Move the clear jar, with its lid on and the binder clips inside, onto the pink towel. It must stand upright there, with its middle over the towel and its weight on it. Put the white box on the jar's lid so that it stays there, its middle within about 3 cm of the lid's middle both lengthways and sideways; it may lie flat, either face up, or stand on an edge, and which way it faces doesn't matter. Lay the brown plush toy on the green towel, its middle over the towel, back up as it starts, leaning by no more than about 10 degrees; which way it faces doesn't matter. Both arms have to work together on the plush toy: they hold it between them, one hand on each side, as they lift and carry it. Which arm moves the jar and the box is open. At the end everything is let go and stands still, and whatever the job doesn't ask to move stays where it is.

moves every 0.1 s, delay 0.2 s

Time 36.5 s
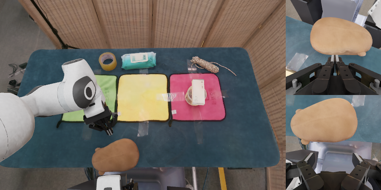C568 R471675234500597526600498506078e550546168 L459678282522581445407500462002e427545230

R495506498
R496506498
R498504500
R499502501
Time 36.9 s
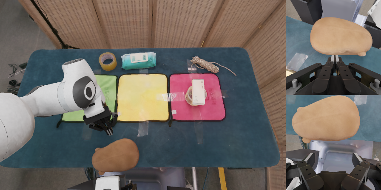C568 R470676233499597525600499506078e549546169 L459678282522581445407500462002e427545230

R500500503
R501499503
R501499503
R501499502
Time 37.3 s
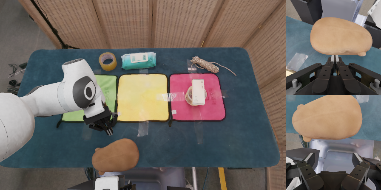C568 R469677233499597525600499507078e548545171 L459678282522581445407500462002e427545230

hold
hold
hold
R500507500501500500460 L500509499
